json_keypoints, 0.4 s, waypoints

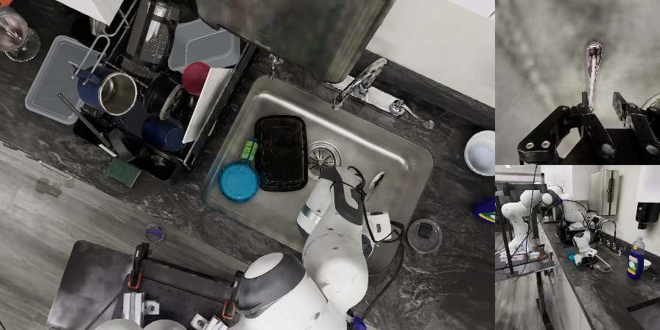R 463 -379 -100, 31 -11 -95, 37 93 1, 39. Camera 307 -116 1304, 14 4 -99, 28 -96 0
{"arm": {"points": [425.9, -366.1, 13.5, 451.6, -406.8, -100.3, 473.7, -352.0, -99.6]}}

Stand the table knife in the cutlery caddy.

{"arm": {"points": [428.3, -370.1, 13.2, 455.4, -412.5, -99.7, 476.8, -357.2, -99.7]}}
